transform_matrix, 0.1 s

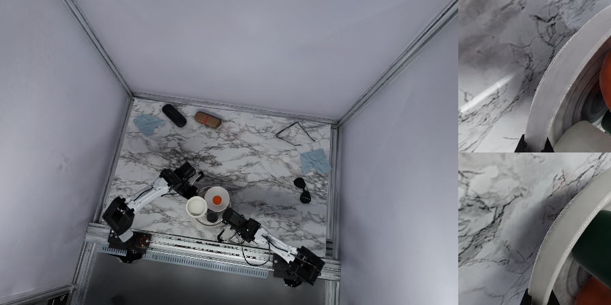R 165 -51 74, 21 45 -87, 32 81 50, 11. L 238 118 78, -20 -45 -87, -35 -80 49, 11. Camera 64 -65 1439, 29 4 -96, 15 -99 1
right matrix: -0.921 0.325 0.213 0.165 0.388 0.806 0.448 -0.051 -0.026 0.495 -0.868 0.074; gripper: 0.011
left matrix: 0.913 -0.353 -0.203 0.238 -0.408 -0.797 -0.446 0.118 -0.005 0.490 -0.872 0.078; gripper: 0.011

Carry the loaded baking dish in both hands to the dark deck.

right matrix: -0.918 0.339 0.208 0.121 0.397 0.797 0.455 -0.051 -0.011 0.500 -0.866 0.071; gripper: 0.000
left matrix: 0.913 -0.339 -0.227 0.195 -0.407 -0.793 -0.453 0.115 -0.026 0.506 -0.862 0.071; gripper: 0.000
